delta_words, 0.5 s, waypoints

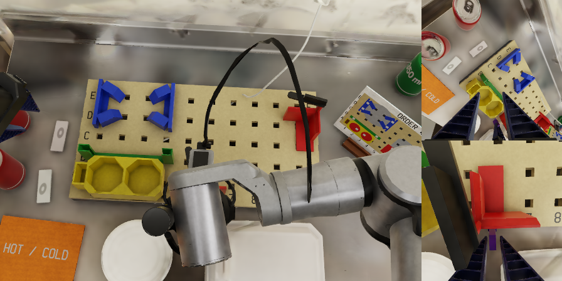R 10 802 143, 2 97 26, 100 -1 -5, 23. L -280 618 257, 9 94 33, 58 -32 75, 38. Camera 857, 3 94 34, 100 -3 0

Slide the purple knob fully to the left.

R left 23 down 4 tipaway 0 close 1 L right 0
